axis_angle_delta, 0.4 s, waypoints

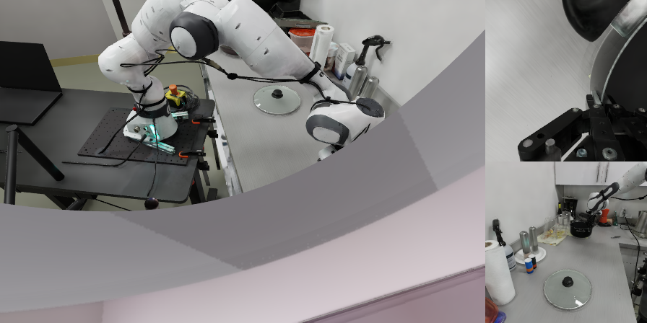R 699 -253 92, 4 -1 -100, 94 -34 4, 4. Camera 440 -747 795, -7 63 -77, 99 11 0

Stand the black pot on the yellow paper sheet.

position: 1.3 -0.4 -0.7; rotation: -0.20 -0.98 0.10 0.7; gripper: 0.0
